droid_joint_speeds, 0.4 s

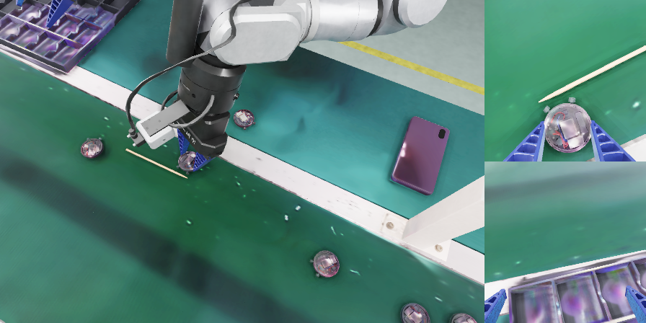R joints 2 -9 2 -121 -14 56 -94, 439 -218 99, 81 13 -57, 15 -99 -1, 103. L joints -13 25 -14 -106 16 80 70, 392 225 7, 42 -2 -91, -7 -100 -1, 41. Camera 500 492 535, -31 -33 -89, -74 67 1

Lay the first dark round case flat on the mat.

[0.00, 0.00, 0.00, 0.00, 0.00, 0.00, 0.00, 0.00, -0.01, 0.02, 0.02, -0.14, 0.02, 0.14, -0.02, 0.73]
